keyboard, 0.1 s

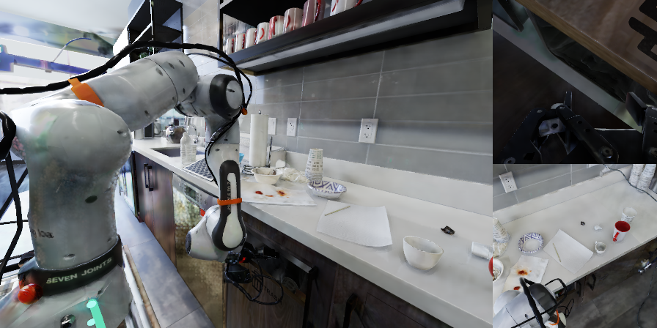R 117 516 691, 84 39 37, -54 57 62, 69. Camera 289, 1 21 98, 100 -3 0

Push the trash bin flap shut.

-
